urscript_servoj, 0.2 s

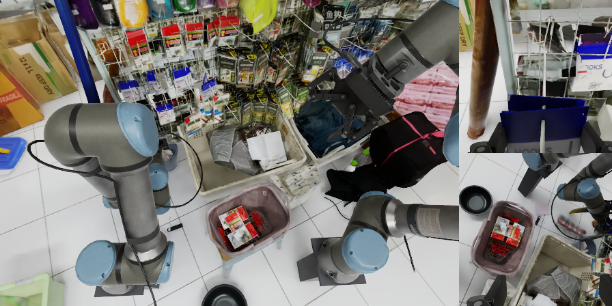R joints -38 -57 -92 -98 107 -82, 220 -184 924, -1 50 -86, 67 64 36, 87. L joints -91 -122 -149 57 109 -12, 484 331 474, 81 30 -50, 35 -94 0, 71. Camera -112 28 1367, 51 -3 -86, -4 -100 1
servoj([-0.6582, -0.9886, -1.6098, -1.7114, 1.8735, -1.4274]) # right
rq_move(0) # right
servoj([-1.5805, -2.1221, -2.6047, 1.0002, 1.8959, -0.2025]) # left
rq_move(48) # left

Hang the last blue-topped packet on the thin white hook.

servoj([-1.5757, -2.1230, -2.5978, 0.9959, 1.8919, -0.1996]) # left
rq_move(97) # left
